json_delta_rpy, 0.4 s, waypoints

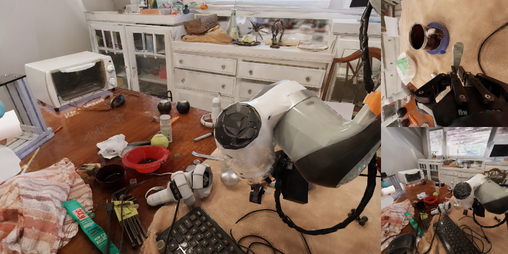R 460 53 72, -6 -60 -80, -17 79 -58, 11. Camera 386 533 512, 45 -73 -51, -86 -52 -1

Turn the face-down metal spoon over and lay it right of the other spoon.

{"arm": {"position": {"x": -1.1, "y": 3.6, "z": 16.2}, "rotation": {"roll": -17.8, "pitch": 9.9, "yaw": 5.0}, "grip": 0.00}}
